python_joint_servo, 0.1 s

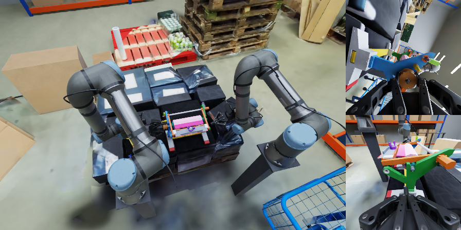R joints -71 -160 -132 49 144 -57, 367 -183 117, 0 87 -50, 100 0 0, 0. L joints -66 -148 -120 -92 26 -292, 387 160 162, -1 -100 0, 37 0 93, 47. Camera -264 245 1146, 59 -12 -79, -22 -98 -1
right.servo_j([-1.237, -2.790, -2.297, 0.848, 2.516, -1.000])
right.gripper.move(0.000)
left.servo_j([-1.158, -2.579, -2.101, -1.601, 0.449, -5.094])
left.gripper.move(0.047)

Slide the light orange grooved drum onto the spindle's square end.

left.servo_j([-1.157, -2.585, -2.098, -1.611, 0.449, -5.125])
left.gripper.move(0.007)
